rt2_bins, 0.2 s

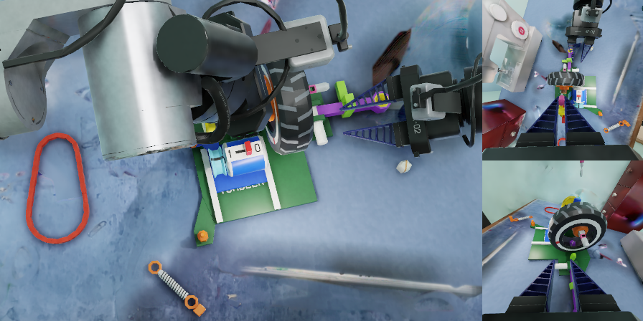R 425 -177 96, -3 91 -40, 97 12 19, 33. L 416 -42 255, 33 -41 -85, -94 -25 -25, 13. Camera 155 -2 858, 27 -3 -96, -1 -100 3

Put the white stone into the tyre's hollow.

0 112 115 120 92 118 161 145 128 128 128 128 128 128 255
